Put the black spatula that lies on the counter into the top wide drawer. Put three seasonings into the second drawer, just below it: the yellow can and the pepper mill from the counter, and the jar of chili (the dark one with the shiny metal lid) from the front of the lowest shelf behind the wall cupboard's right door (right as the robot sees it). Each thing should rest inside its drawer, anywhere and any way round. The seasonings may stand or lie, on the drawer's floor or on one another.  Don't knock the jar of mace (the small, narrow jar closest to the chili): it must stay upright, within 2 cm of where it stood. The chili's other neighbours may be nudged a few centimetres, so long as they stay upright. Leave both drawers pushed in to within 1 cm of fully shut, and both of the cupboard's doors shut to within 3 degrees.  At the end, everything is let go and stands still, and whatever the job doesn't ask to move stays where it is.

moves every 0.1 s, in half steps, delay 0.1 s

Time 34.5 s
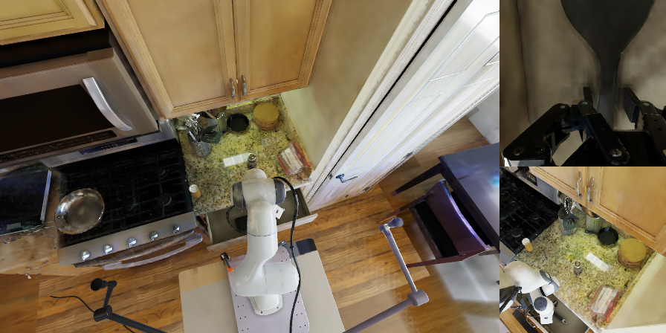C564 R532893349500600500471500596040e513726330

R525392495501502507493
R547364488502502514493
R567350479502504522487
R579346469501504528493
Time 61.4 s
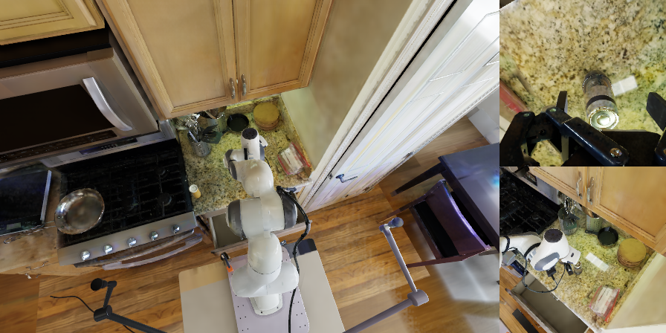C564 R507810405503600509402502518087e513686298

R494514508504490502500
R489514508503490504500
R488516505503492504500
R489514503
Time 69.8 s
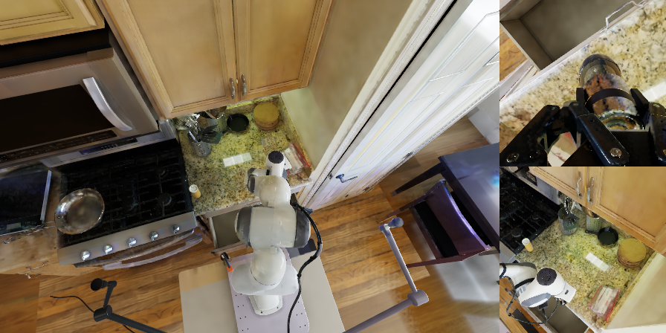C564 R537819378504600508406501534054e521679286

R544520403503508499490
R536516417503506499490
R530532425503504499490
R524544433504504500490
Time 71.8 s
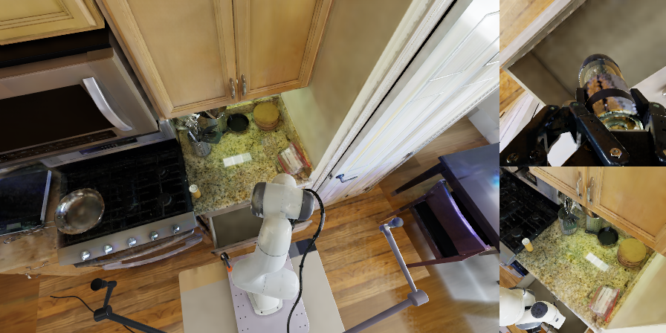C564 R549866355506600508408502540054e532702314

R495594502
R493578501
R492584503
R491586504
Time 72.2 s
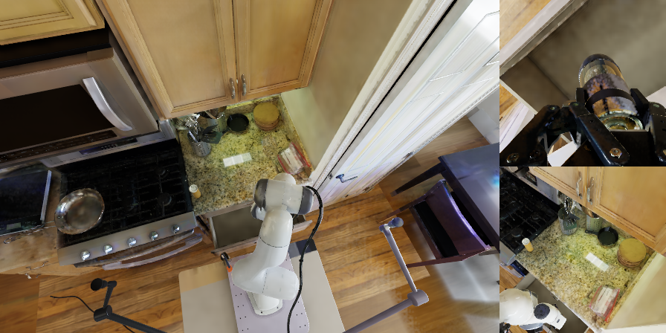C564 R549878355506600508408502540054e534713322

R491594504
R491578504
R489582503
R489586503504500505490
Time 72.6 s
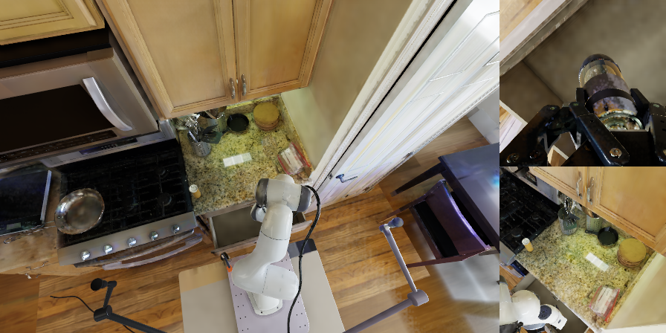C564 R549890355506600507408503540054e536725327

R488594505504500505490
R488578505504500505490
R490582506504500505490
R487586507504500505490
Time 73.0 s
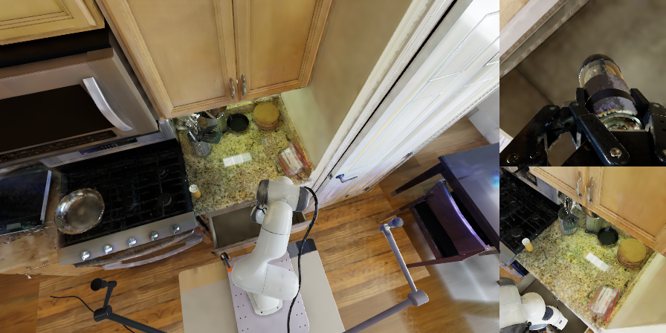C564 R549903354506600507408503540054e537737331

R487592507506500505490
R487576507507498504490
R487580507507498504490
R487576507504498505490
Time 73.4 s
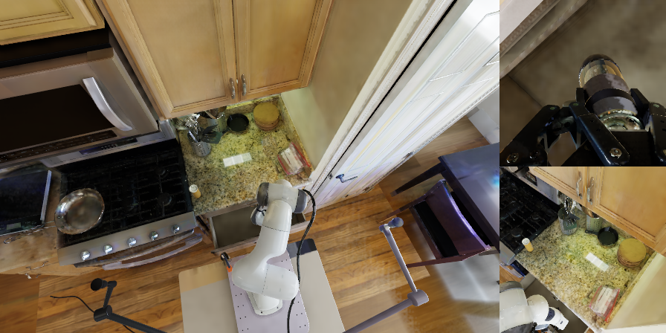C564 R550914354506600507408503540054e538749332

R486572509504498505490
R486564509504498505490
R486554506504498505490
R486540506504498505490
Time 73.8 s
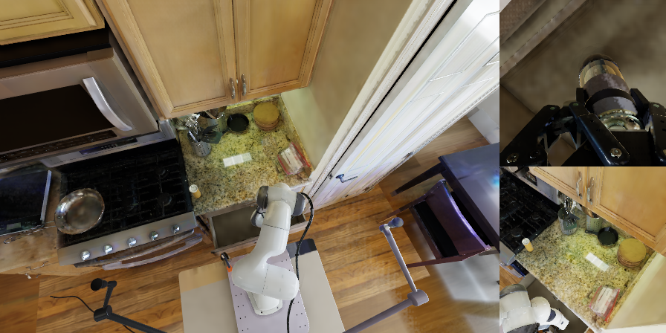C564 R550925354506600507408503540054e538759332

R486532506504498505490
R486524506504498505490
R486520506504498505490
R485520503504498505490
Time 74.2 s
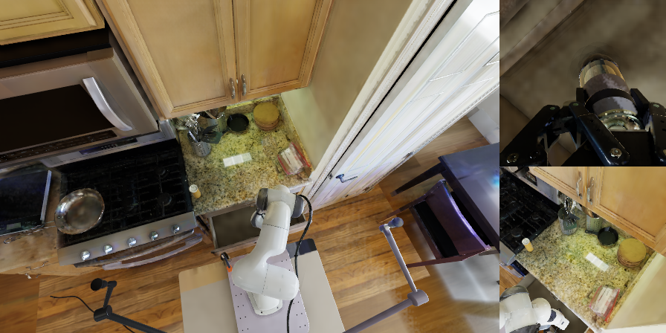C564 R550930355507599508408503540054e538764332

R485520503504498505490
R484520501
R484514501
R485508503
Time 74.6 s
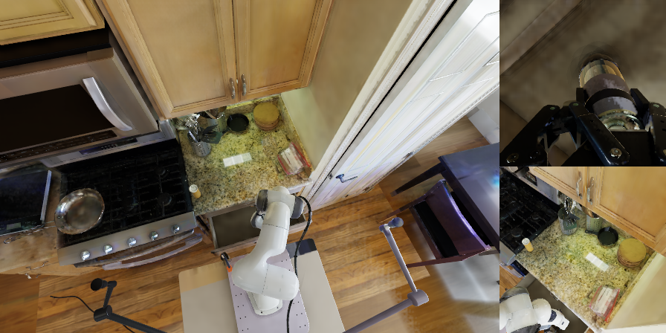C564 R550933355507599508408503540054e538767331

R485502503
R485500503
R486500502
R484500501
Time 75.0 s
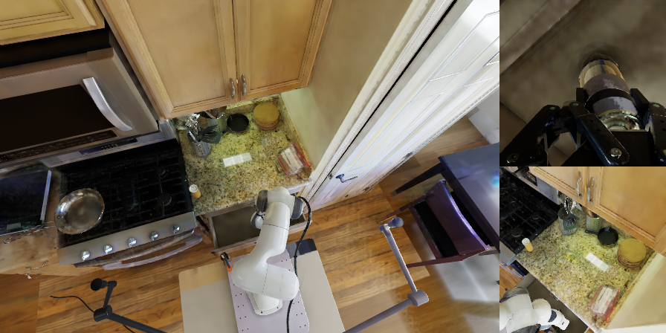C564 R550934355507599509408503540054e538768331

R487500500
R489498499
R493498496
R493498496
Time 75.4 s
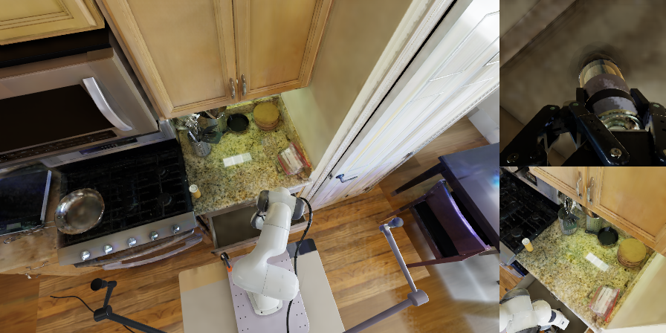C564 R549934356505599510408501538054e539769331

R496498495
R496498495
R497498496
hold
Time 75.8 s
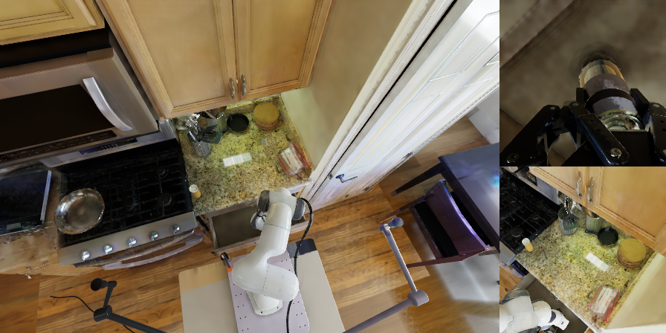C564 R548934356504599510408500539054e540769330

hold
hold
hold
R501498498498500499523
R501498498498500499523
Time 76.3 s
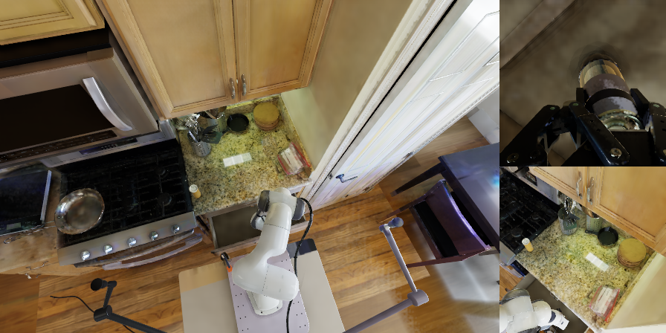C564 R548934355504599510408500540054e540769330

R501498498498500499523
R502498501498500499518
R502498501498500499509
R504496502
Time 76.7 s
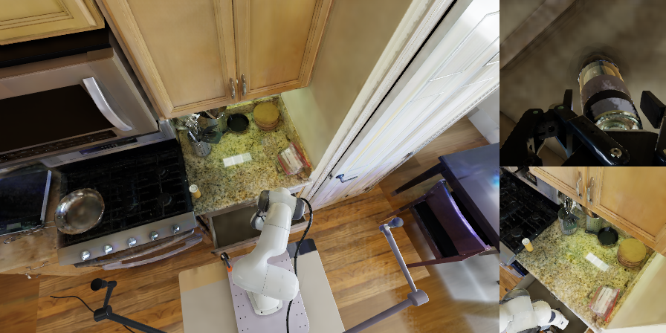C564 R547934355504599510408500540077e539768331

R504462500
R506428501
R505390498
R504362497
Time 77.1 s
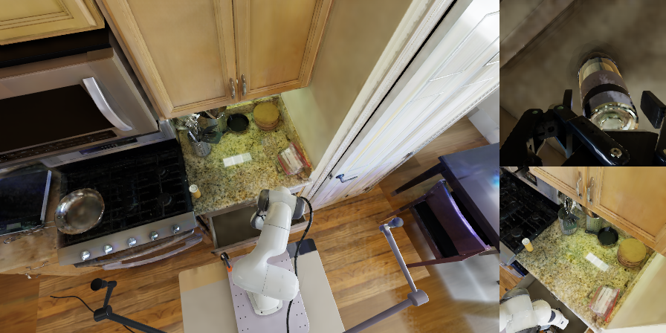C564 R548930356504599510408500540077e539764331

R501338494
R499324488
R499318484
R499314481
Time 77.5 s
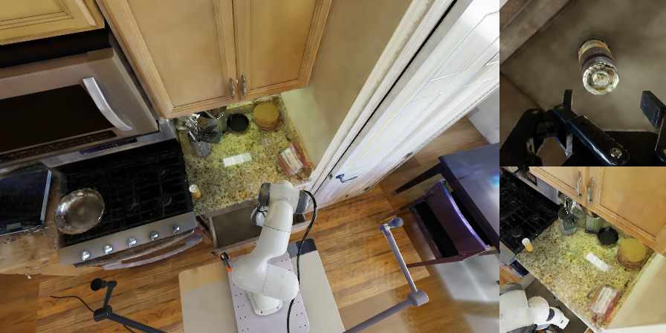C564 R548907358505599511408500540077e539742331

R498314478
R498316478
R498316478
R497316480
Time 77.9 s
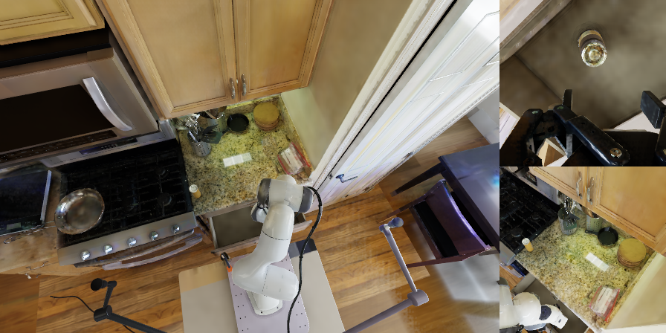C564 R548886358505599512408500540077e537721325

R490316484
R483316489
R474318493497500501505
R468320497497500501505
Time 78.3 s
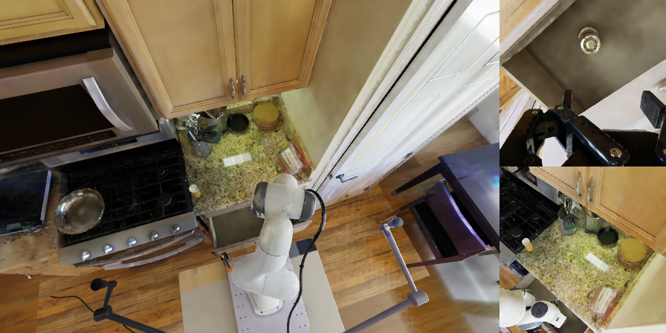C564 R547862358505599510408500540078e532699311

R458324498497500501507
R450326501
R424342503499498502500
R406356503501494503500
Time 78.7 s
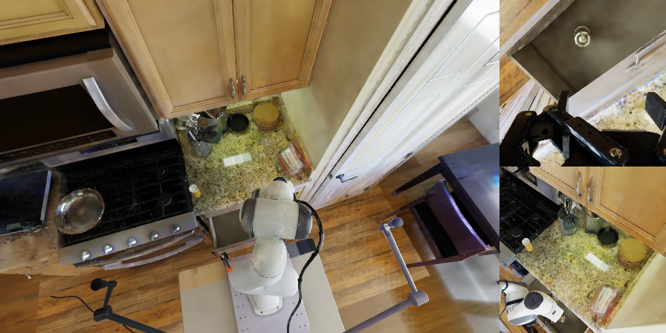C564 R540835360505599509408501540085e522681289

R399394499502494501500
R402426498500492500500
R409452497498492499500
R434470501498494499500
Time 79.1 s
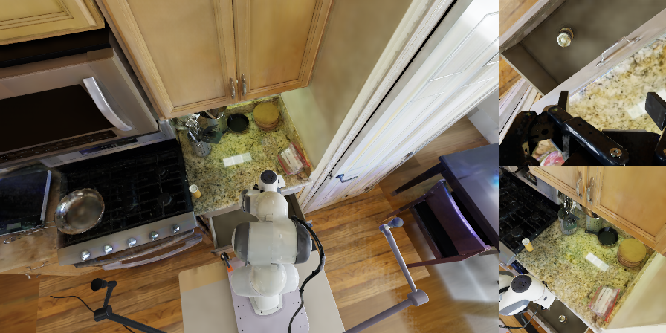C564 R526822360504599510407500538085e519675275

R434482506498494499500
R428488508499494497500
R417490508499492497500
R427490509499492497500
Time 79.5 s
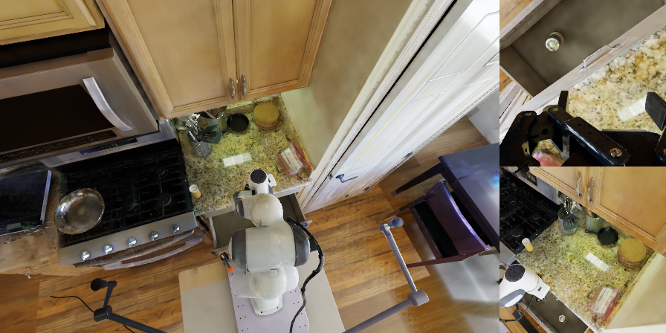C564 R515820359503599510407500536085e517674272

R426490513498492499500
R424488516498492499500
R413488520499492497500
R426488520499494497500
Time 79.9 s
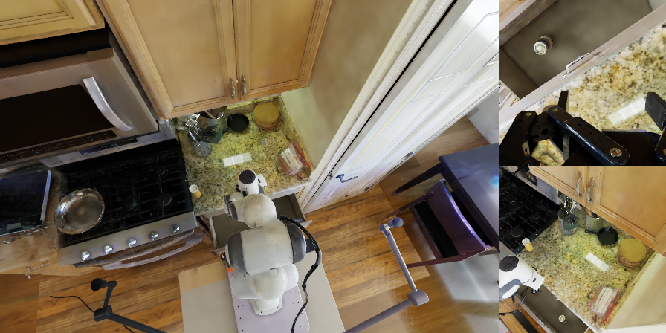C564 R503820359503599510405499533085e515674272

R422492520499494497500
R421494522498492499500
R411496523498492499500
R424500524498494499500
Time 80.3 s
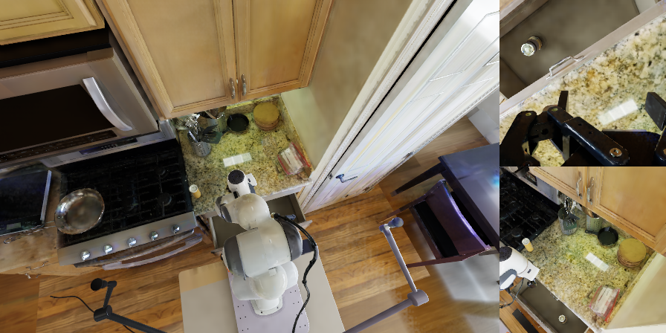C564 R491818359503599511405499530085e512674271

R420502524496494498500
R415504523497492496500
R406502525497492496500
R420504524497492496500
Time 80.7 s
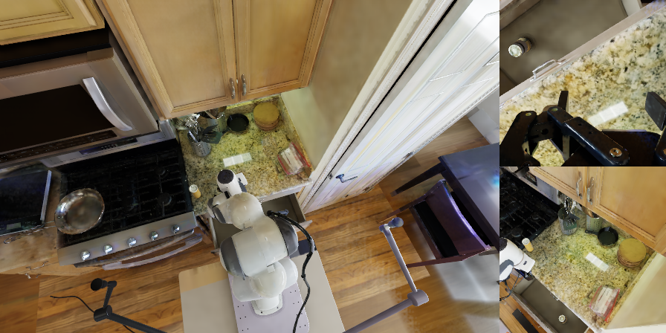C564 R479818359502599511404499528085e510675273

R417504524496492498500
R415504525496492498500
R405504527496492498500
R417504524498494499500
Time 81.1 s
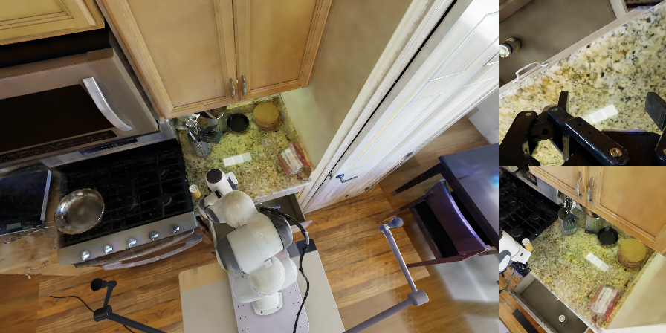C564 R467818359502599511403499525085e507676275

R413504524498494499500
R410504525497492496500
R401504525497492496500
R415504523497494496500
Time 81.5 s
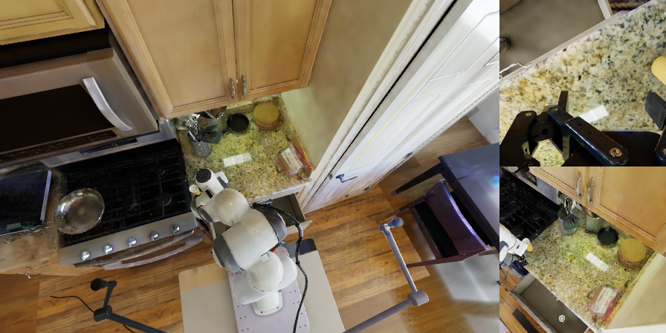C564 R456817360502599511403499522085e503678278

R411506523496494498500
R408506524498492499500
R401506525498492499500
R414506523498492499500
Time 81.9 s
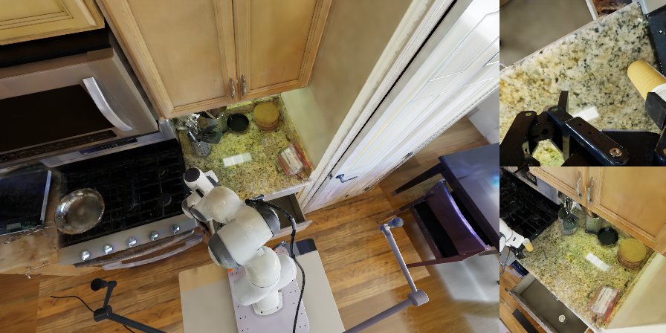C564 R442817361501599511402499519085e499680282

R421506522497494496500
R430506522497494496500
R436506523497494496500
R443506522
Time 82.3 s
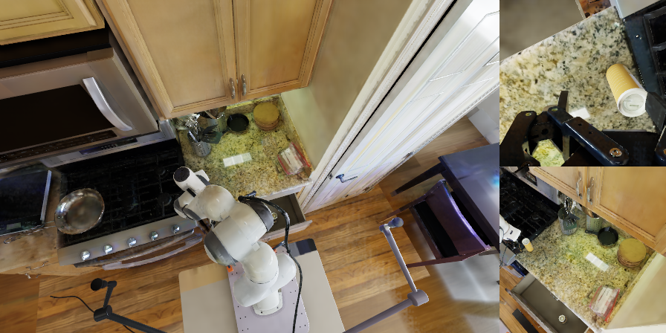C564 R434817361501599511402499517085e496682284

R450506521
R458506521
R461506518
R464506517
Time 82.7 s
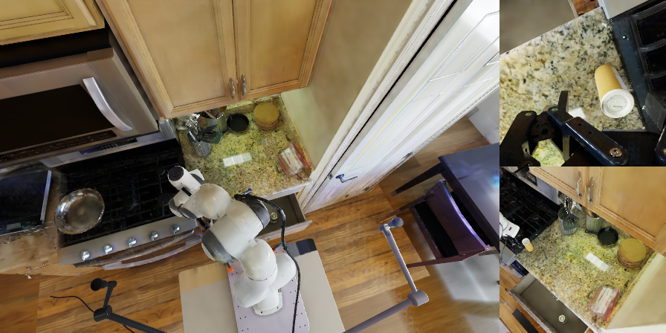C564 R428817362502599511401500516085e494683286

R465504515
R465504515498496499500
R469504516
R476504515
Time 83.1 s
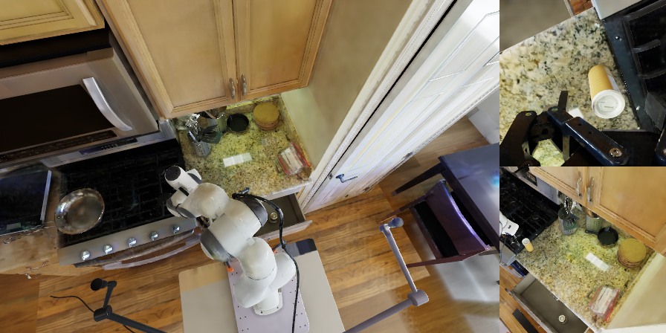C564 R425817362501599511401500516085e492684287

R483504516
R485504515
R486504513
R486504513
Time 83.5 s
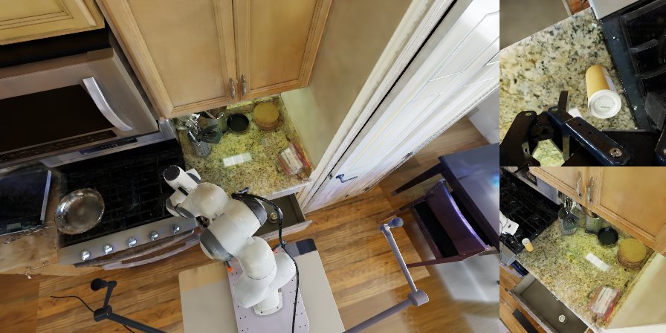C564 R424817362501599511401500516085e492685288

R487504511
R492504511
R496504507
R500502504
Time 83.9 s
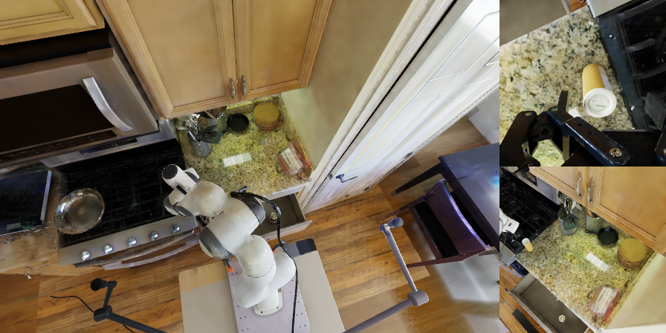C564 R422817363502599510401500515085e491686289

hold
R503498499
R504496497
R504496497
